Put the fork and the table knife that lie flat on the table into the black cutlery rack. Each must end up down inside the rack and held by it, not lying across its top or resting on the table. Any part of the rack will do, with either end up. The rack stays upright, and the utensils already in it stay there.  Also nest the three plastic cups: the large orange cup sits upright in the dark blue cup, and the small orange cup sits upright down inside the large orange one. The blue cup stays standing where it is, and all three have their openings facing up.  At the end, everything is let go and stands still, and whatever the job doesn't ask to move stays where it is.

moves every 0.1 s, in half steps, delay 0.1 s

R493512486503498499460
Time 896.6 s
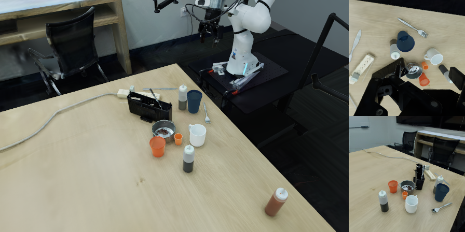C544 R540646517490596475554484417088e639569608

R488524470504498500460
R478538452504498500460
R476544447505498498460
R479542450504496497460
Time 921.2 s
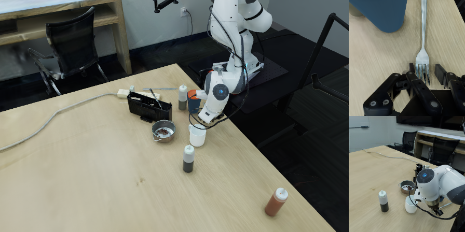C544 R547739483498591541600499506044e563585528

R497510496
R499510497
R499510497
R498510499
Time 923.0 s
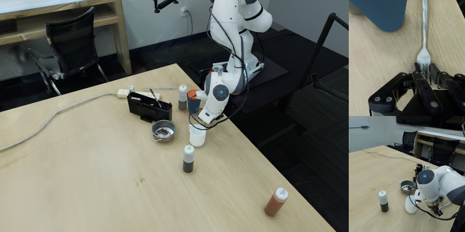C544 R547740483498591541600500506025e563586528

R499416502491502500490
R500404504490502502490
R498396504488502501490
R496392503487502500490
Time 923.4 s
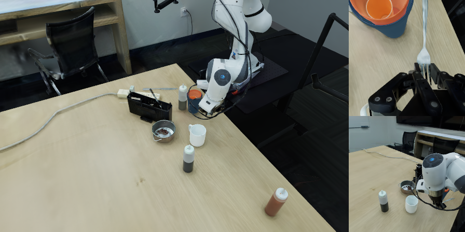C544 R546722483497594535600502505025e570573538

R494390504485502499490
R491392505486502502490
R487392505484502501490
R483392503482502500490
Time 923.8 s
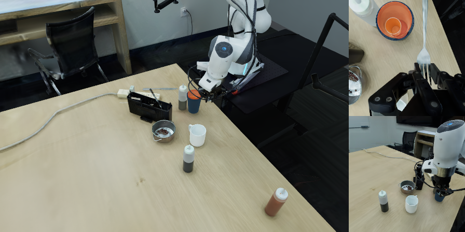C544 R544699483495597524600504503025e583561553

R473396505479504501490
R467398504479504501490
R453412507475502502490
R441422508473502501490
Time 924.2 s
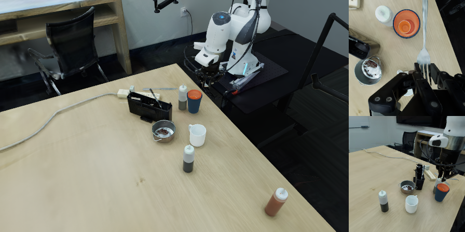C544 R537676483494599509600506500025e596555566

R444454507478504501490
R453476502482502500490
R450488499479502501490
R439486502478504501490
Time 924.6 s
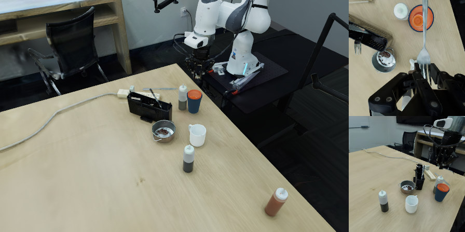C544 R525667484493600493600507497025e601554572

R433482506475504502490
R434482500475502502490
R436484499475502502490
R434486500474502499490
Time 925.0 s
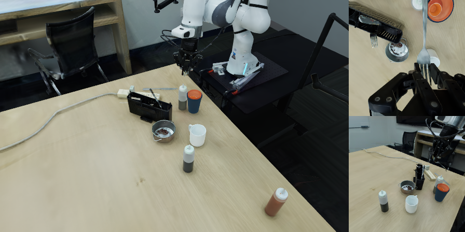C544 R512663485491597476599508492025e599554573

R431484496471502500490
R438486495475502502490
R442486493475504502490
R438484491471504500490
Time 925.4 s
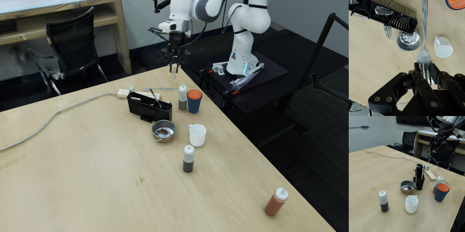C544 R498660485489591459599506488025e594555573

R446486497476502500490
R455492497480500500490
R463488489482502500490
R448488493476502500490
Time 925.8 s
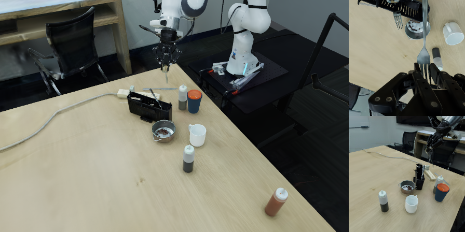C544 R488657485488583445599504485025e589556571

R443490495474502499490
R434496495467502500490
R436498494469502501490
R453502498476502500490
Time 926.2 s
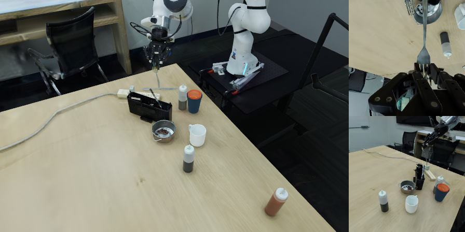C544 R476656484487570430598500482025e582557569

R466510497482500500490
R475514497482500500490
R473522501483502499490
R476516500487502500490
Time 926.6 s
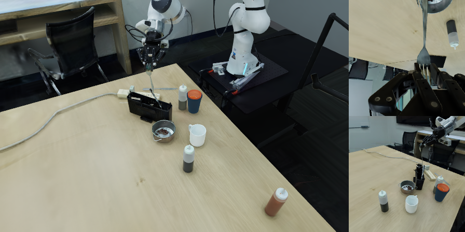C544 R470658484487560421598497482025e576560566

R488510497493500501490
R496512500496500500490
R496514503
R495516502496500500490
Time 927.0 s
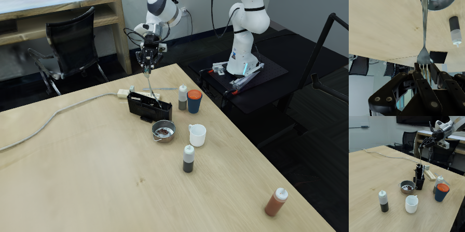C544 R468661485487556418598496481025e572561565

R496514500496500500490
R495512502
R496506500
hold
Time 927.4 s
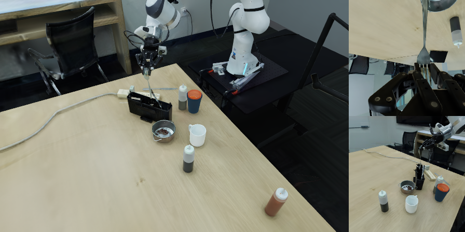C544 R467664485487554417598496481025e570562564

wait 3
R499518502
R500536504
R503554508
R503554508
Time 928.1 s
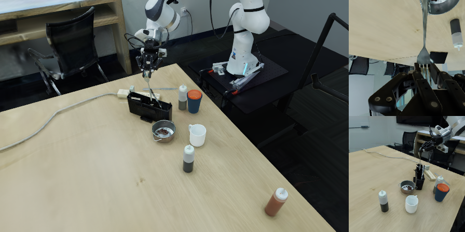C544 R467669485487554417598496481025e568563563

R503552508
R503554508
R503552508
R504544506
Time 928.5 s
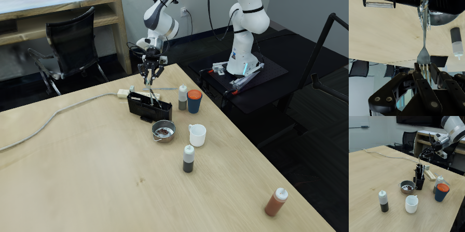C544 R468681487487554417598496481025e563566561

R503530504
R501524503
R501520503
R499520502
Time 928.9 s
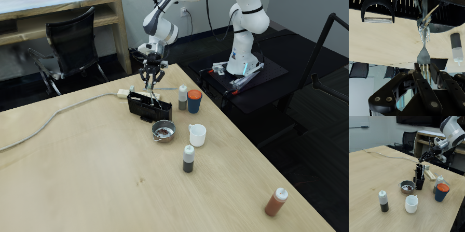C544 R469687488487554417598496481025e559569559

R499512502
R499510502
R499510502
R501514503
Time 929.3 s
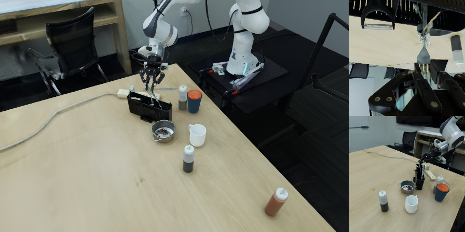C544 R469690488487554417598496481025e558570558

R499516502
R500508500497500501514
R498500499497500501514
R500498500498500499514
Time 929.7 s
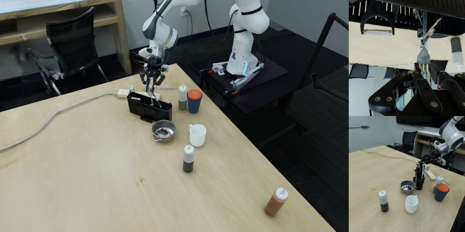C544 R469693489487554417598496481029e556571558

R500498500500500500506
R502500501
hold
hold
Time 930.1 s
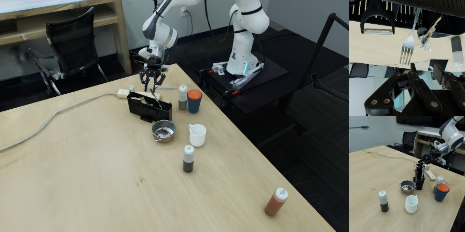C544 R469693488486553416598496481039e556571558

hold
hold
hold
hold
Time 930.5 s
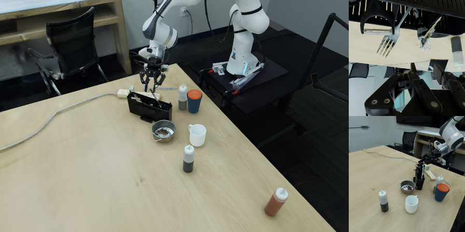C544 R469693489486553417598496481038e556571558

R502490514
R504480529
R507478537503502495500
R508484530504504491500
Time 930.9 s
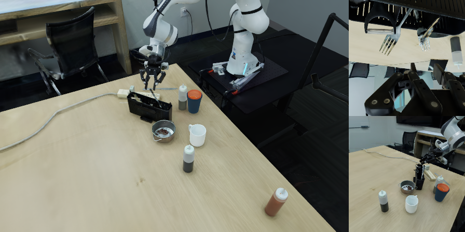C544 R469690492486554417598496481038e558570560

R511500534510508483500
R515508544515514478500
R521520554518516475500
R524528553518518475500
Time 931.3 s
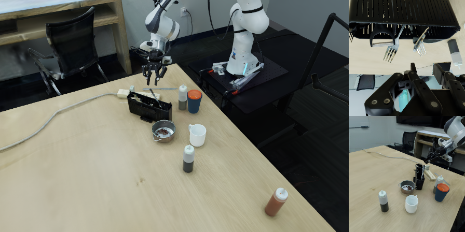C544 R472690501487562423595485472038e562567562

R524538549518518475500
R521538545517518477500
R516532536515514483500
R513526528511512485500
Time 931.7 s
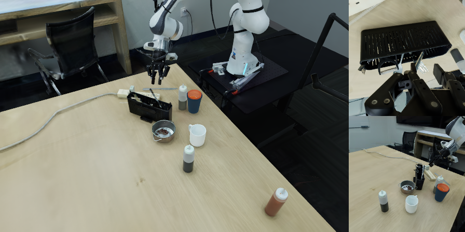C544 R476698511489573433587474457038e563566563

R514530531511514485500
R517536539515516483500
R520544542517520482500
R519544544520524481500
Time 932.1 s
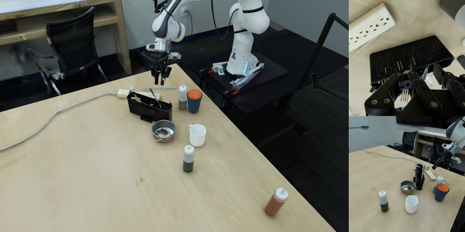C544 R480705519491580441577469445038e563566562

R522546548520524481500
R520544547520524481500
R520542547521526483500
R521540545521526483500
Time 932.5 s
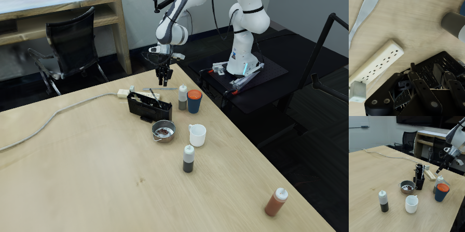C544 R484714529493589455561468427038e562567560

R522538543520526485500
R516538545520526485500
R514534540519522489500
R514528531518520491500
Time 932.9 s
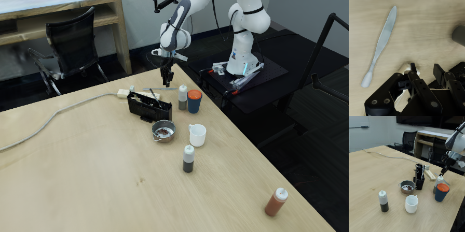C544 R489722539496595469542474413038e561569557

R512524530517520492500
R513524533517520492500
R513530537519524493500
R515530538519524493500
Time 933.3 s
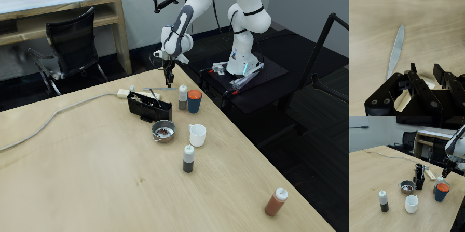C544 R492727545497598481527483405038e560571553

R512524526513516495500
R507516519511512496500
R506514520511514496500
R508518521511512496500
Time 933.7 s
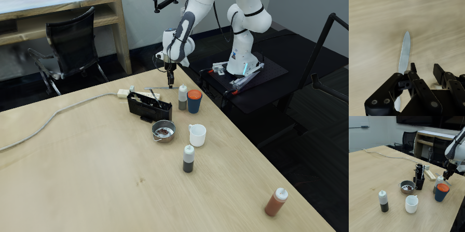C544 R494731551499600491514491401038e559573549

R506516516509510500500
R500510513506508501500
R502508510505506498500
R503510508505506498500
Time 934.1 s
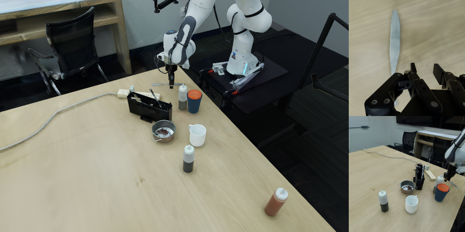C544 R496734554500600496508496400038e558575546

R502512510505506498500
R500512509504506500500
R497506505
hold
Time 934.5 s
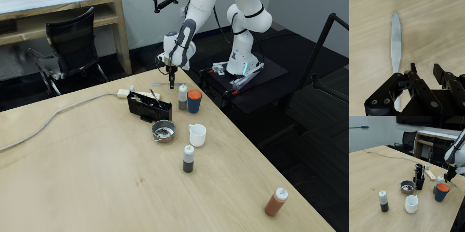C544 R497736556501600499504499400038e557577545

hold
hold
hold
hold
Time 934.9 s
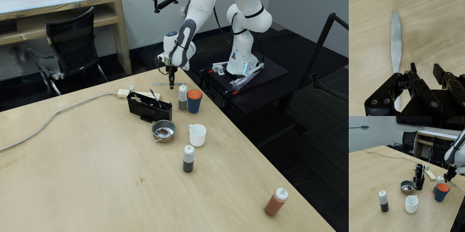C544 R496736556500600499503499400038e557577544

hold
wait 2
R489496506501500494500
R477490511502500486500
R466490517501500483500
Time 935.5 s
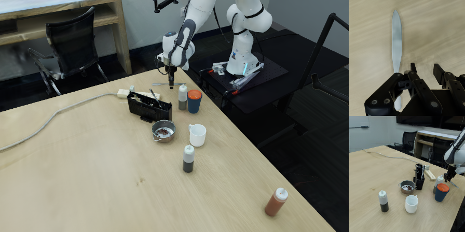C544 R495736556503600500503500400038e557578544

R463494518501500485500
R462500520501500485500
R458500520502498481500
R454498523501498474500
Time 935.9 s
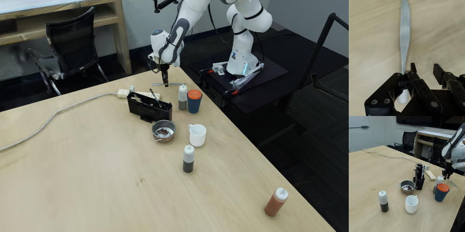C544 R487734560515599500504500400038e553582543

R453498524502500468500
R468498516501500478500
R477498511501500483500
R486498507502500481500
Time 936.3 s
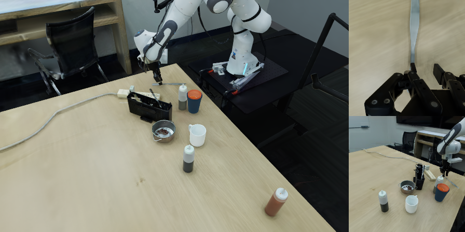C544 R480734564532595501504499400038e543591544

R474498512502500477500
R471500515500500476500
R481500511501500478500
R481500507501500483500
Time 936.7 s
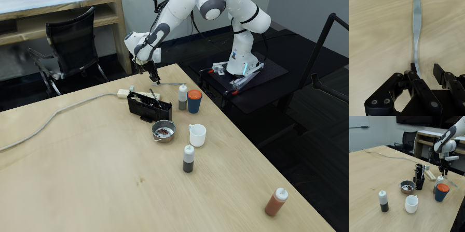C544 R476734565544590501504500400038e538598546

R483500508500500487500
R485500508500500487500
R489500508502500492500
R491502505502500492500
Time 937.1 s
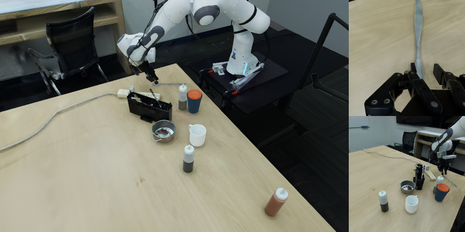C544 R473734567555584502504499400038e532606549

R493504506501500489500
R490504507500500491500
R490504507
hold
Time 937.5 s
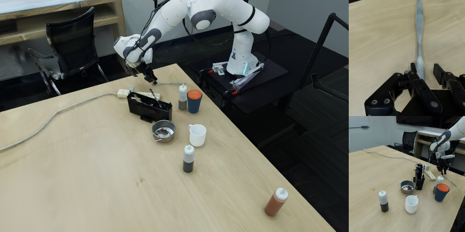C544 R471735567559581502504499400038e529612551

R500496500
R500498504
R502498505
hold
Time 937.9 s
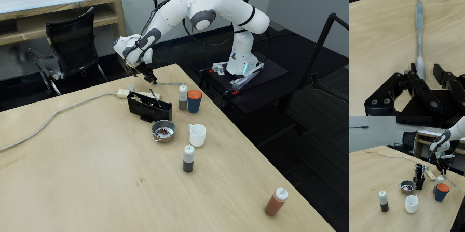C544 R471735567559581502504500400038e529612551

hold
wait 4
R502506501
R503510504500502500500
R501510503
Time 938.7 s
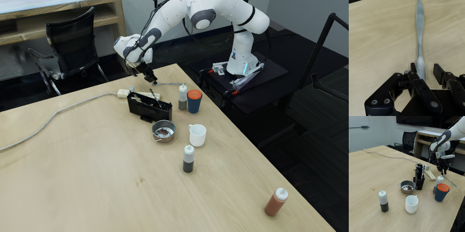C544 R472735568559581502504500400038e529612551

R499512502
R499514497
R501512498
R498510499
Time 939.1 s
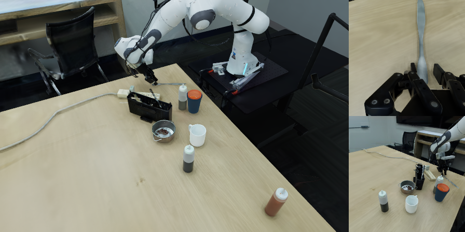C544 R472737568559581502504500400038e528612552

R498506499
R498508499
R498510499
R496508498
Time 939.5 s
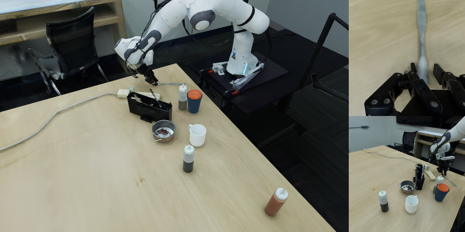C544 R472738568559581502504500400038e528613552

R496508498
R498508499
R498510499
R499510497
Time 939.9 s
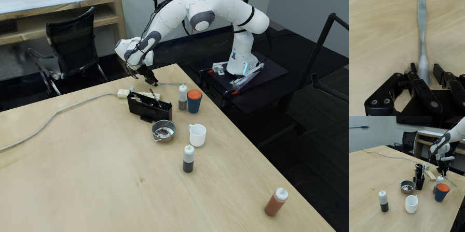C544 R472740568559581502504500400038e528614552

R500500500
hold
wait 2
R500498500500500500462
R500496500500500500462
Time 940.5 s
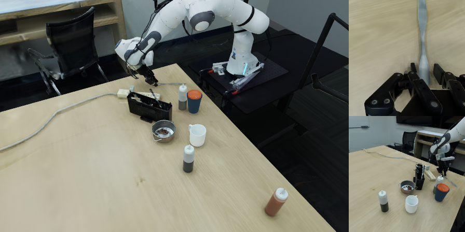C544 R472740568559581502503500400037e528614552

R500496500500500500465
R500498500500500500475
R500498500500500500480
R500498500500500500480
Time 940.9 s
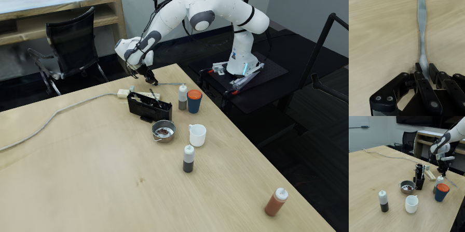C544 R472739568559581502503500400021e528614552

R500500500500500500480
R501500498
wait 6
R496480494496498505490
R492460485489496510490
R484428468481492517490
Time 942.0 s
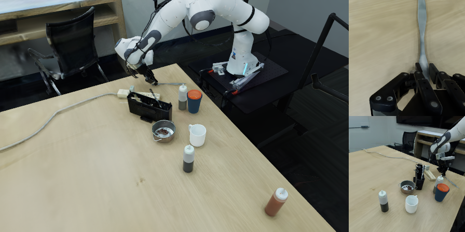C544 R471737567557582500505497400021e529611552

R480412458476490522490
R477408450475490526490
R477410450475490526490
R477420456478490523490
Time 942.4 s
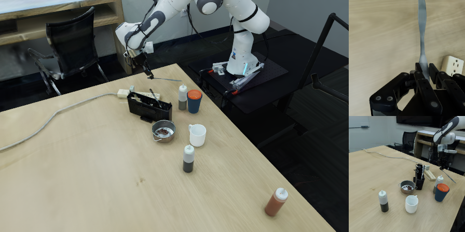C544 R466718558544589489514481403021e537594554

R477426459481490522490
R481440465484492519490
R486450469488494516490
R483444466486492520490
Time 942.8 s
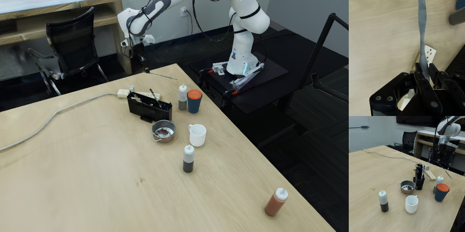C544 R461703550531593479524471407021e545581557

R477430456483490523490
R477414445481490526490
R474412442480490528490
R472416436482490529490
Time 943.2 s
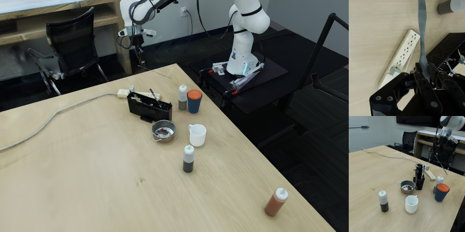C544 R456687540516594469536465414021e553573560

R472418436482488529490
R472418432484488530490
R474420428484490530490
R477430427485492526490
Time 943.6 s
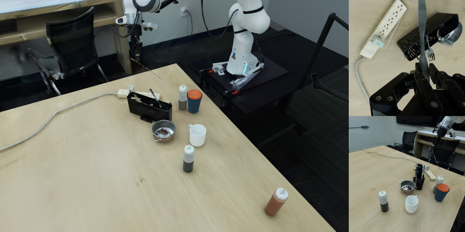C544 R450669525499590457552464422021e561567563

R478436430486492524490
R483456448492494518490
R486466458493496514490
R487468452492496516490
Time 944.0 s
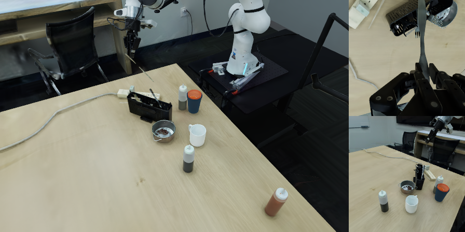C544 R446657512488585449561466429021e566564564

R483460437491494520490
R491472430492494523490
R494488438492494523490
R498500466493498514490
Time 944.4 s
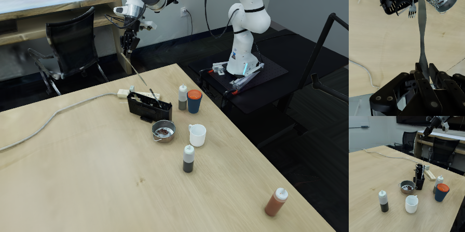C544 R444651501480581444568471433021e567564562

R504514482496498509490
R507522490497498507490
R509528485497500507490
R505522485498500508490
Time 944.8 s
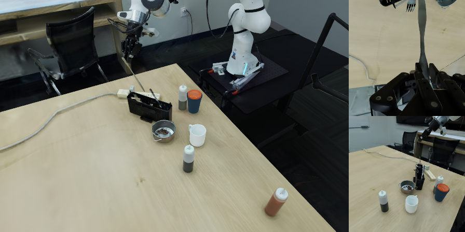C544 R445654495474576441572474436021e568564561

R503516493
R503514499
R502512501
R501512498
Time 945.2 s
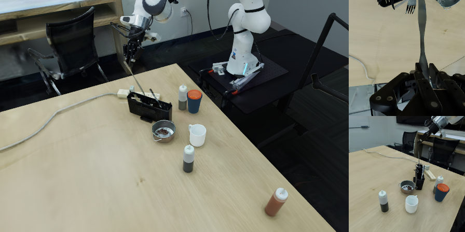C544 R446658494473575440573476436021e568564560

R504514497499500502490
R503514499
R500506500
hold
